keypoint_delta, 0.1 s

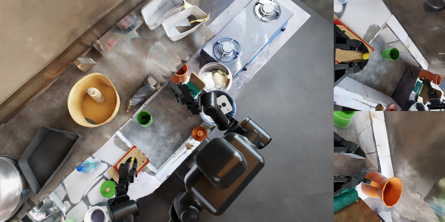R 64 1223 380, -42 64 64, 84 1 54, 36. L -201 1156 -77, 10 77 63, 99 0 -16, 16. Camera 1472, 0 98 19, 100 0 0

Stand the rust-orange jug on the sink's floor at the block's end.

R504492504534513520554513498 L500500500484500503516500497
